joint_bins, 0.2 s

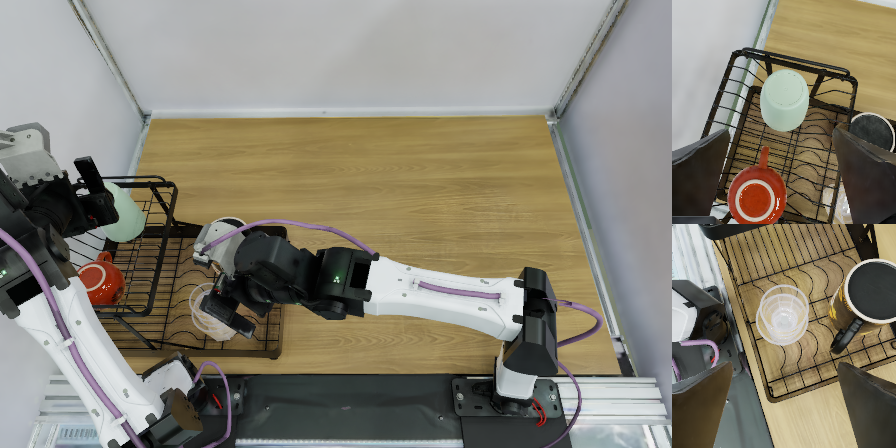R joints 77 101 99 -31 5 3, 120 183 262, 27 78 -56, 95 -32 0, 87. L joints 36 58 89 -61 18 11, 222 416 378, 85 23 -47, 26 -96 1, 87. Camera -169 1 969, 51 2 -86, 1 -100 -2

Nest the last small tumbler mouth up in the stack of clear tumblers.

done
